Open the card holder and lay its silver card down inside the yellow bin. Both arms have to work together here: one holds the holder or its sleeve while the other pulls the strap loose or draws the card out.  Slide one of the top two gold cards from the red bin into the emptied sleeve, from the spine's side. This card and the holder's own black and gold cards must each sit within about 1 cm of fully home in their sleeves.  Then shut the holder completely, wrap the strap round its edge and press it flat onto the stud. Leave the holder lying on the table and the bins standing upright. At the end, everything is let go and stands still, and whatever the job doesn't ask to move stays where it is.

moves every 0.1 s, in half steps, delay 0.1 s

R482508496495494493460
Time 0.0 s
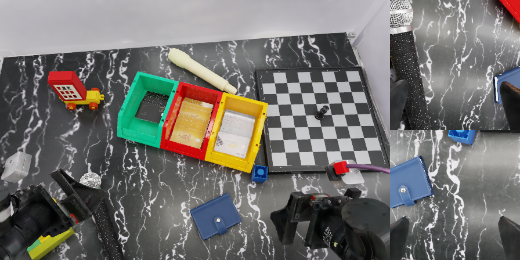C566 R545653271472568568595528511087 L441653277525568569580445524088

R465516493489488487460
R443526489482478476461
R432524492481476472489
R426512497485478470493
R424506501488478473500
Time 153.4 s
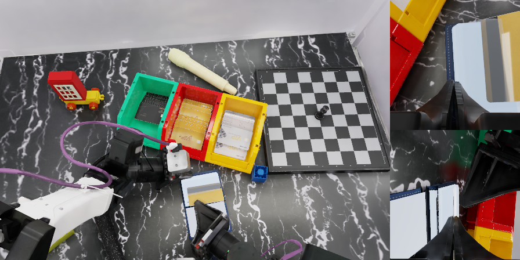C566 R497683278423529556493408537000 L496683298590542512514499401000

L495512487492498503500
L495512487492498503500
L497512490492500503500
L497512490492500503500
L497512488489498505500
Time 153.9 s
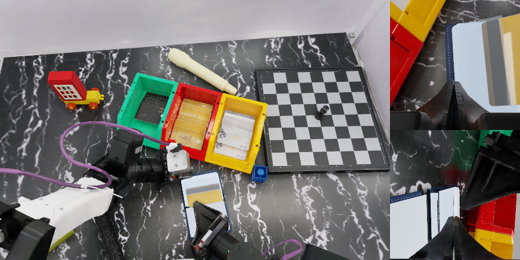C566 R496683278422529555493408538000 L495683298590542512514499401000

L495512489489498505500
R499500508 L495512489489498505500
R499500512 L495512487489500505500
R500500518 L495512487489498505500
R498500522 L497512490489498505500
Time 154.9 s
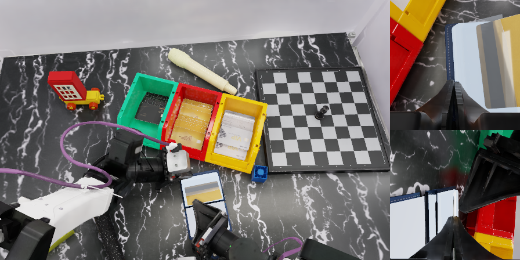C566 R495683279420528553492408537000 L495683298590542512514499401000

R498502524 L497512490489498505500
R498502520 L497512490491498505500
R500500520 L497512490489498505500
R500500518 L495512487489498505500
R500502518 L495512487489498505500
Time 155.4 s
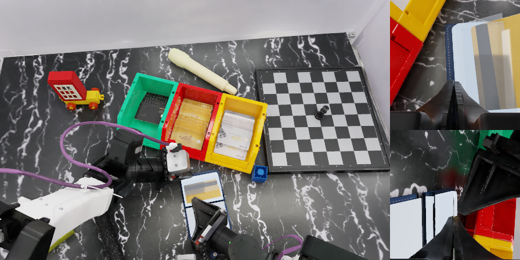C566 R495683280420528552492408537000 L495683298590542512514499401000

R500502518 L497512490489498505500
R503502514 L497512488491500505500
R501502512 L497512488489500505500
R501502510 L497512488489500505500
R501502510 L497512488490498503500
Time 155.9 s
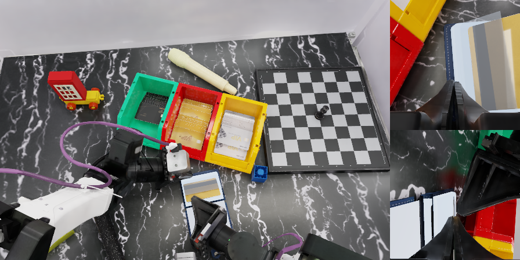C566 R495683281419528552492408538000 L495683298590542512514499401000

R501500510 L497512488490498503500
R501502510 L497512488490498503500
R501502510 L497512488489500505500
R501502508 L497512488489498505500
R501500508 L497512488490498503500
R501502510 L497512488490498503500
R501502510 L497512488490498503500
R501500508 L497512488490500503500
R501500508 L496492498496498502500
R501500508 L497474506500498500500
R501502508 L499460508502500498500
R501502508 L501448508506500497500
R501500510 L503450506506500497500
R501500508 L503452506506500497500
R501502508 L496450500507496495500
R503502508 L486446495505494494500
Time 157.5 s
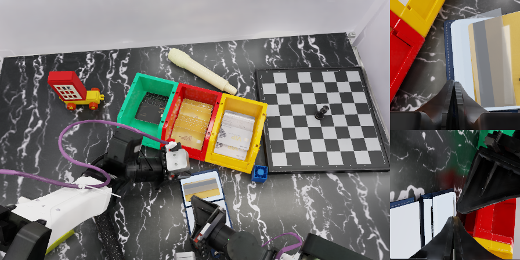C566 R494683281419528552492408537000 L494683298589544513515498401000

R503502508 L479446490505490494500
R503502508 L483444484503492492500
R505502507 L493444487503496490500
R505502507 L505442490505500488500
R505502507 L513440491507504487500
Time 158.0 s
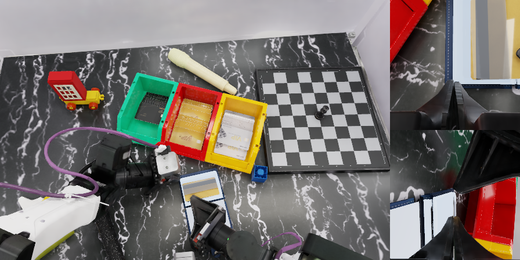C566 R494683281420529552491408537000 L487685295585549518524494403000

R506502501 L515428507517504486500
R506502499 L513430509520504484500
R506502499 L511430511522504484500
R506502499 L513432515522504484500
R506502499 L514430521521504486500
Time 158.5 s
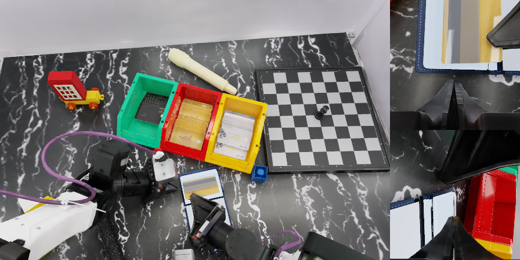C566 R494683282420529553491408537000 L486686289585550515523489403000

R504502498 L517430528523504486500
R504502498 L519430528523504486500
R504502496 L519430530523504486500
R504502496 L519430530523502486500
R502502496 L519432532523502486500
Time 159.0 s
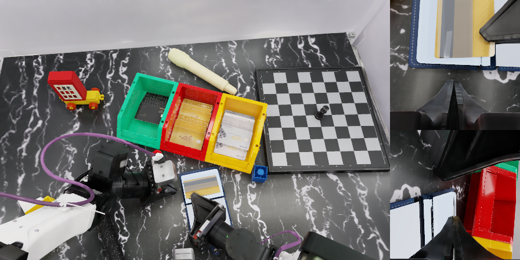C566 R495683283421529554492408537000 L486685288585550514523488403000

R501502494 L519436532523502486500
R501502494 L515450530521502488500
R501502494 L514466525517502490500
L510480519511502493500
L507488513506500497500
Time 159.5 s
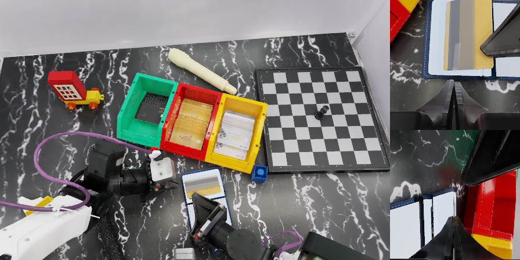C566 R495683283421528554492408537000 L487678291588544517522495403000

L503496508
L500504502
L496508500
L496508498
L498508498
L498508498
L498508498
L496508498
L496508498
L498508498
R498500500500500500515 L498508498
R500500500500500500515 L498508498
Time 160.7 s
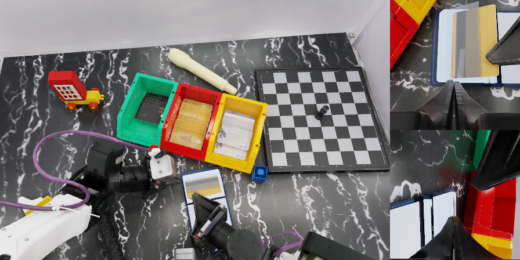C566 R495683283421528555492408537001 L488676293589542519521498402000

R498500500500500500513 L496508500
R493488505 L498506498
R491484505503500506500 L498506498
R491482505505500507500 L498506498
R489482505505500507500 L498504500
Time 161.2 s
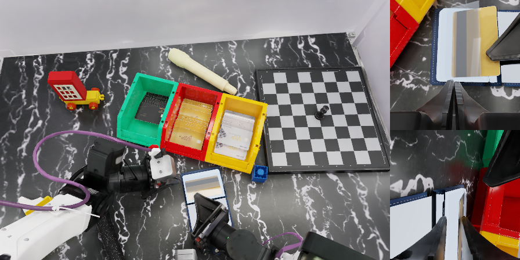C566 R497686282422532554489409539015 L488676292589543519522497402000

R489482505503500506500
R491482507503500506500
R494482497503500506500
R497484490503500506500
R502486482503500506500
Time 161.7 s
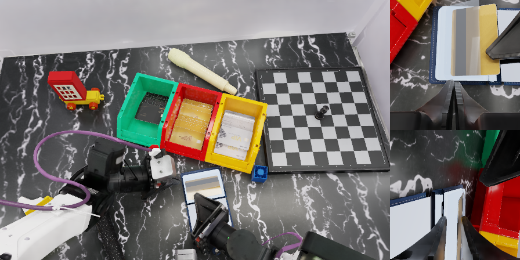C566 R496685282422531554490408539015 L488677292588543518522497403000

R506492474
R515498471490504497500
R521500470479506492500
R524498476465510485500
R528502481456514480500
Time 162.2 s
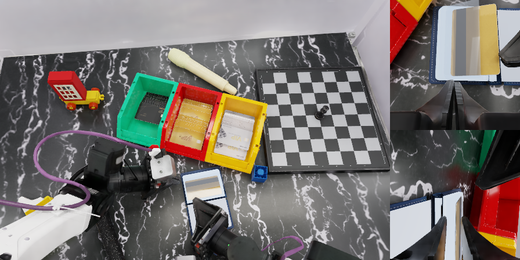C566 R496682279421531553492409540015 L488677292588543518522497403000

R532522481446514471500
R530538481441514464500
R534546479437514462500
R539546473435512462500
R545542474435514462500
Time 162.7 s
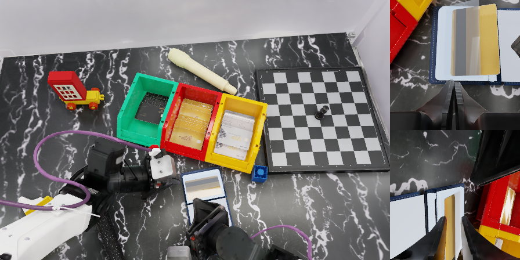C566 R496678277427549548488422561015 L488677292588543518522497403000

R545534470437514464500
R543526468437512466500
R543522466437512468500
R539518468452510475500
R533522469466506481500
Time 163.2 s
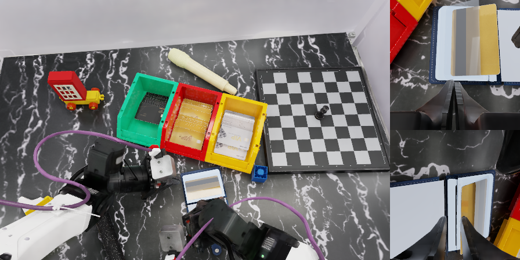C566 R499679276440572535484446583015 L488677292588543518522497403000

R531530467475502484500
R525524474483500486500
R518516484487500491500
R513512487491500493500
R509508491492500495500
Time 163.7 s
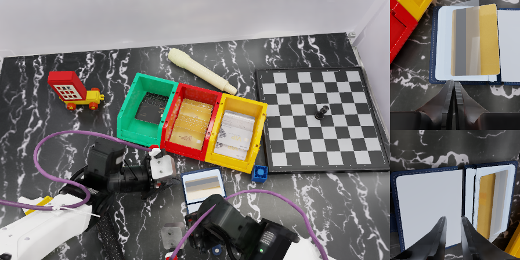C566 R503681273445579528482456588015 L488677292588543518522497403000

R504502496
hold
R500498504
hold
hold
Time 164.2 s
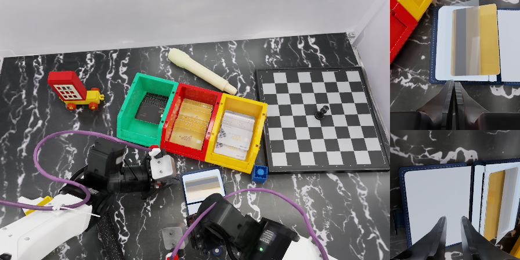C566 R504682272446580526481459589015 L488677292588543518522497403000

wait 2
L513500493
L525500488500502500500
L536500483
L544500480502504500500
L540506484
L533514491
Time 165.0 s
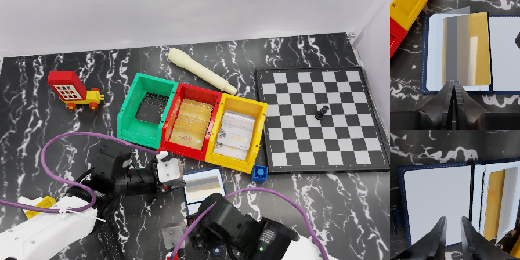C566 R504682272446580526481459589015 L492677290589543516520497402000

L520516498
L510512499
L506514499
L506516499
L504518496
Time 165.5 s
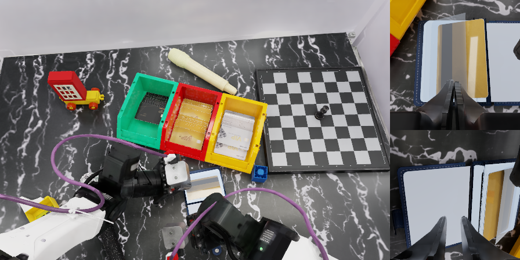C566 R504682272446580526482459589015 L495679290589543517520497402000

L505522492
L503522490
L503526490
L503530488
L501534486
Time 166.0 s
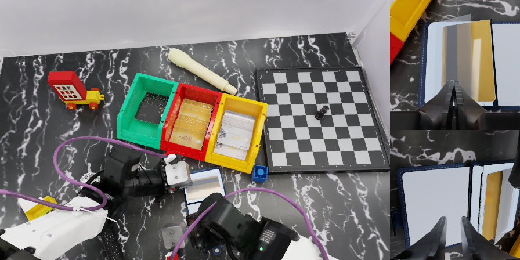C566 R503682272446580526482459589015 L495680291589542518520500402000

L500536482494500501500
L498536480492500503500
L498534476489500505500
L496534474487500505500
L496532474487500505500
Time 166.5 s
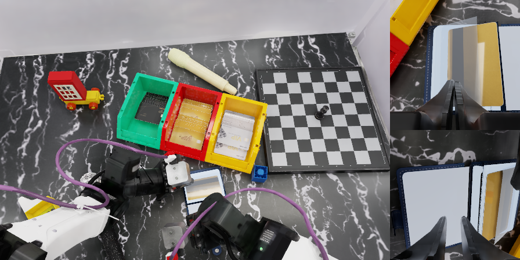C566 R503682272446580526482459589015 L496680293590540519520503402000

L496532474487500505500
L494532473487500505500
L494532473487500505500
L496532474485500507500
L496530476485500507500
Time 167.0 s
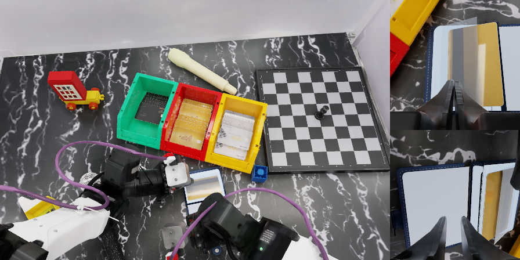C566 R503682272446580526482459589015 L496680293590539520520504402000

L496528478485500507500
L496526478485500507500
L496526478485500507500
L496526478487500507500
L496526478487502507500
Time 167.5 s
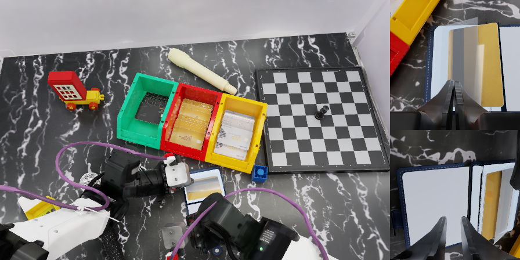C566 R503682272446580526482459589015 L496681293590539521521504402000

L496526478487502507500
L496526478487502507500
L496526478487502507500
L496526478487502507500
L496526478487502507500
L496526478487502507500
R500502504516500503500 L496526478487502507500
R497504508532500505500 L496526478487502507500
R497502512545500508500 L496526478487502507500
R488488521555500513500 L496526478487502507500
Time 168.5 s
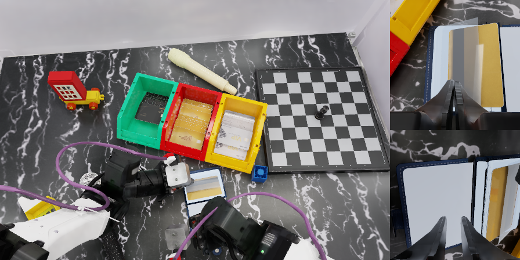C566 R506685272447579530482455587015 L496681293590539521521504402000

R475470530562500520500 L496526478487502507500
R475464536566502522500 L496526478487502507500
R477466536566502520500 L496526478487502507500
R475466536566502520500 L496526478487502507500
R477468534566502520500 L494526477487502507500
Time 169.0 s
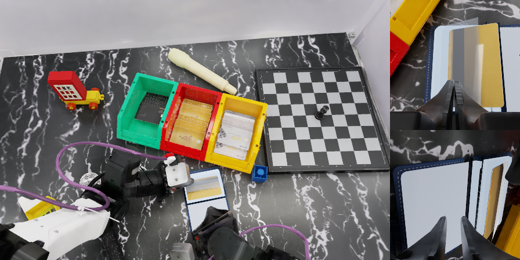C566 R505687274442564551482429568015 L496681293590539521521504402000

R481468530564502520500 L496526478487502505500
R486468523549502517500 L496526478487502507500
R491468515531504515500 L496526478487502507500
R493470507517502512500 L494526477487502507500
R491472505511502509500 L494526477487502507500
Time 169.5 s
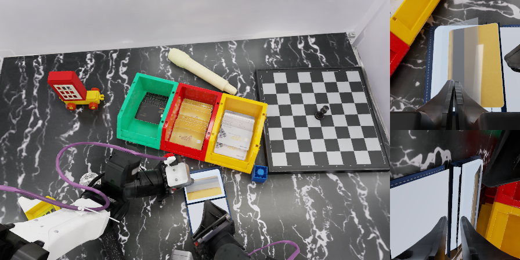C566 R503687279438544566487412546014 L496681293590539521522504402000

R492478501509502507500 L494526477487502507500
R494484499506502505500 L496526478487502507500
R496488500 L496526478487502507500
R498494500 L494526477487502507500
L494526477487502507500
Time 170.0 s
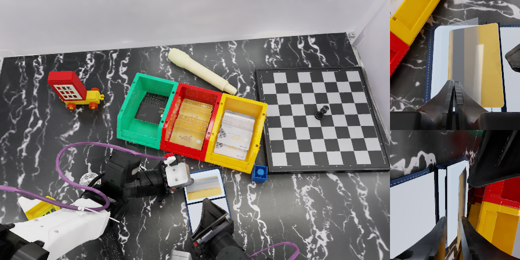C566 R502684279438539568490410543014 L496681293590539521522504402000

L494526477487502507500
L494526477487502507500
L496526478487502507500
L496526478487502507500
R497500506 L494526477487502507500
R497500512 L494526477487502507500
R497500516 L494526477487502507500
R494500520 L494526477487502507500
R490500523 L494526477487502507500
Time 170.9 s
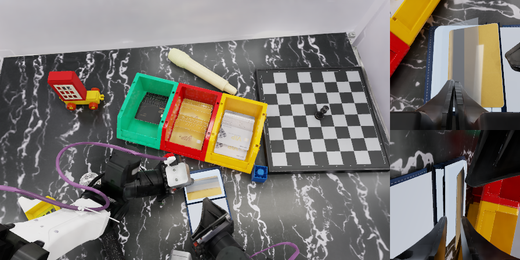C566 R502684279438539568490410542014 L496681293590539521522504402000

R490500525 L494526477487502507500
R486498523 L494526477487502507500
R484494517 L494526477487502507500
R485494513 L494526477487502507500
R485492513 L494526477487502507500
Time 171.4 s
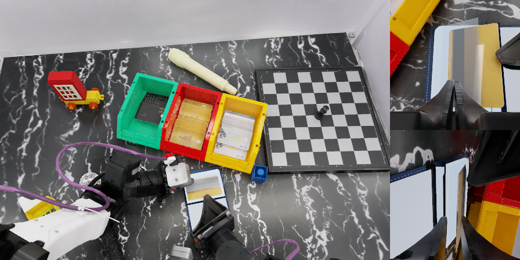C566 R503685281438540568489410542014 L496681293590539521522504402000

R485492513 L494526477487502507500
R487492513 L494526477487502507500
R489494511 L494526477487502507500
R495500506 L494526477487502507500
L494526477487502507500
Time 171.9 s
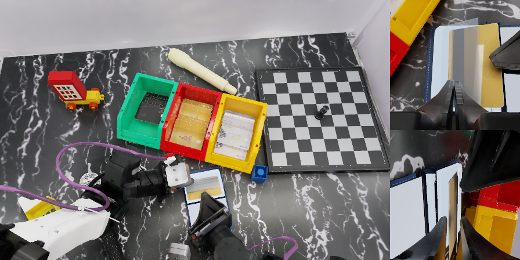C566 R501683283437538568490410542014 L496681293590539521522504402000

L494526477487502507500
L494526477487502507500
L494526477487502507500
L494526477487502507500
R500498502 L494526477487502507500
R500498504 L494526477487502507500
R499498506 L495508493492502503500
R499498506 L493496505494502501500
L493492507
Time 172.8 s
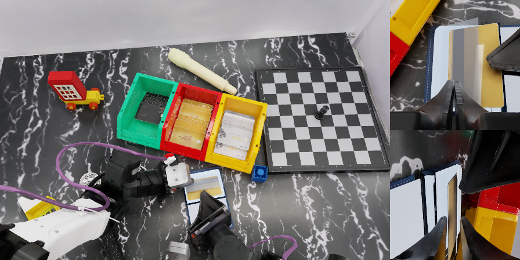C566 R501683283437538568491410542014 L496681293590539521522504402000

L495482510498502500500
L495470510502502498500
L495470510
L495472510
L495472510504502496500
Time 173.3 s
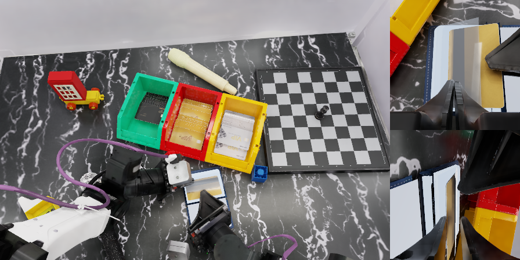C566 R501683284437538568491410542014 L496681293589540520521502402000

L495476516500502500500
L492480521494502501500
L492480523494502503500
L492486523
L494490526
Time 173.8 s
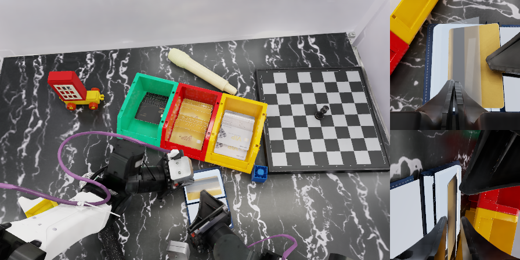C566 R501684284437539567490410542014 L496681293588543518521497402000

L493490528504502498500
L493494529
L493498531506500499500
L493496529508500499500
L491496527508500501500
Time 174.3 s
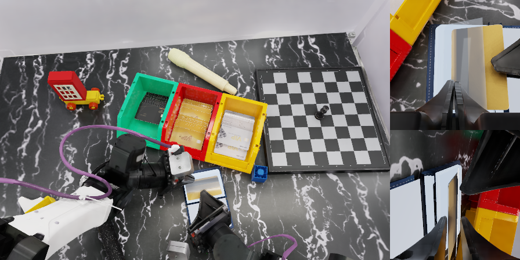C566 R501684284437539567490410543014 L497681295589543516520494402000

L492494523508500501500
L490494523508500501500
L490492523508498501500
L492492521508498501500
L492490521508498501500
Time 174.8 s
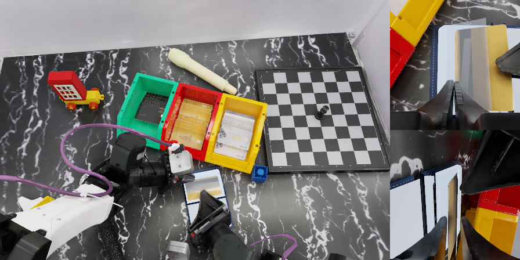C566 R501684284437539567490410543014 L497682295589543515519495402000

L492492517506498501500
L495492514506498499500
L499490510
L503488508506500499500
L503488506
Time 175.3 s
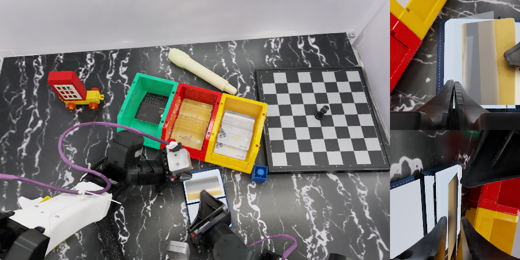C566 R501684284437539567490410543014 L495682297588544516520495402000

L503488506
L503488506
L503488506
L503488506
L503488506
L504490504
L504490504
R500498500500500500486 L503490506
R500498500500500500486 L503490510
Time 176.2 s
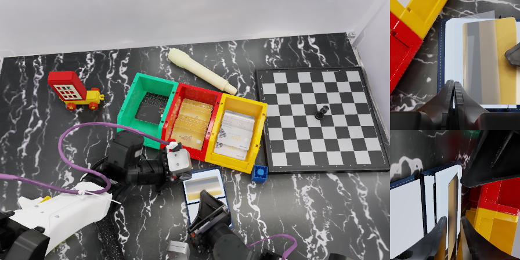C566 R501684284437539567490410543012 L495682297588544516520496402000

R500496500500500500492 L503490512
L503490514
L503490510
L501492508
L501496506
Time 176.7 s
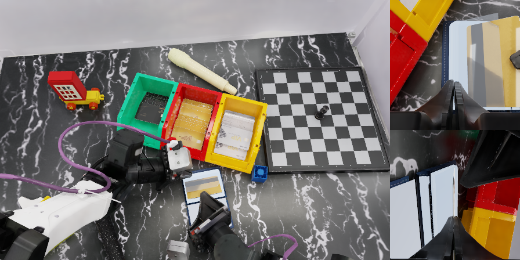C566 R500683284437538568491410542000 L495682298588544517521497402000

L501496506
L501494506
R500504498 L502496504
hold
hold
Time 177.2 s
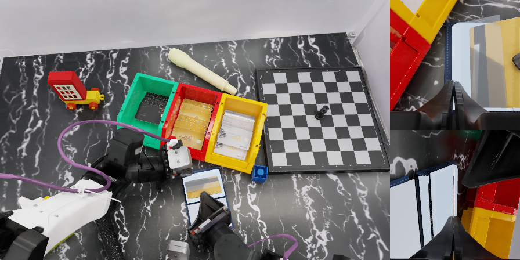C566 R501683284437538568491410542000 L495681299588544518521497402000

R500504498
R500504498
R502504498
R502504498 L502496500
L502496500
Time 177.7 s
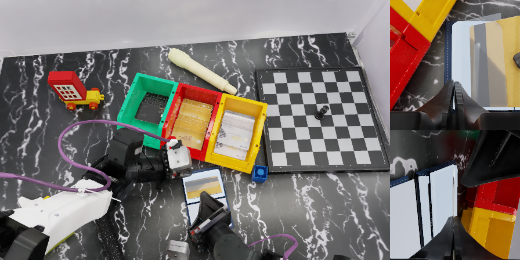C566 R500683284437538568491410542000 L495682299588544517521497402000

L502496500
hold
hold
L500504498
L500510496498500500500
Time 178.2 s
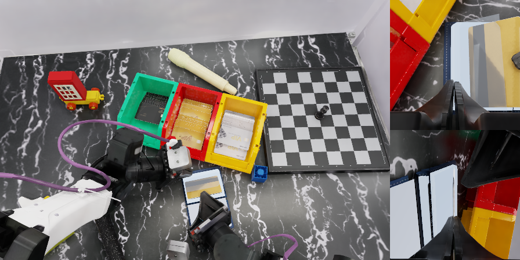C566 R500682284437538568491410542000 L495681299588544517520497402000

L500514496
L499520494494500501500
L497520492494500501500
L497520492494500503500
L497522492492498503500
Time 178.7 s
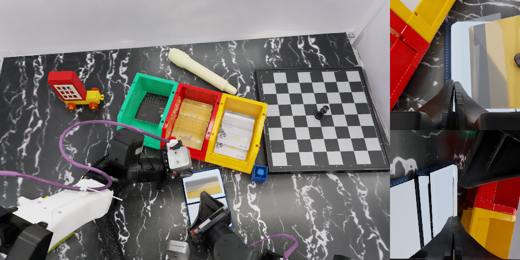C566 R500682284437538568491410542000 L496682299589543516519497402000

L495526489491498505500
L495526489491498505500
L493524489491498505500
R503500494 L493526489491498505500
R503500488 L493526489489498505500
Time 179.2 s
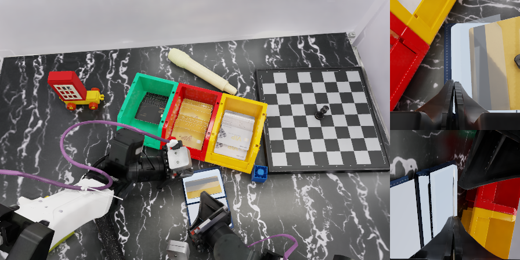C566 R500683284437538568491410542000 L496682299589542516519497402000

R506498480 L493526489491496507500
R508496475 L493526489489496507500
R511498465 L491524489491496507500
R514496461 L493524489491496507500
R513496471 L493524489491496507500
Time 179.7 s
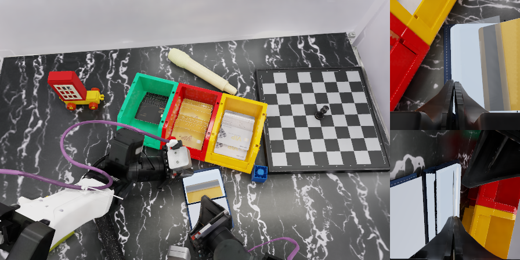C566 R501682281437540567488410542000 L496682299590542516518497402000

R512496475502506504500 L493524489491496507500
R512496479501506506500 L491522491491496507500
R512494477501506506500 L491522491491496505500
R512494483501504506500 L491520491491496505500
R510494483501504506500 L491520491491496505500
